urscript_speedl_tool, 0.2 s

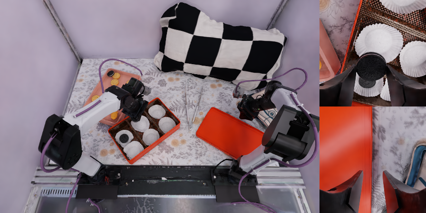R 402 783 411, -41 86 29, 55 -2 84, 34. L -134 760 394, 18 94 29, 86 0 -51, 45. Camera 857, -2 86 51, 100 2 0

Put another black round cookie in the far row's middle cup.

speedl(in_tool([0.000, 0.000, 0.000, 0.00, 0.00, 0.00]), a=5) # right
rq_move(159) # right
speedl(in_tool([-0.054, 0.035, 0.084, -0.04, -0.02, 0.08]), a=5) # left
rq_move(146) # left
